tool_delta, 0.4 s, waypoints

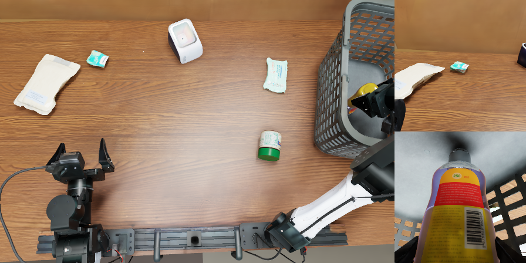R 507 745 341, -29 87 40, -84 -2 -55, 56. L -270 712 182, -10 9 99, 99 -3 11, 98. Camera 903, 3 95 30, 100 -3 0

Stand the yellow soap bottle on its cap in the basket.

R506500510500501500459 L500500500500500500500
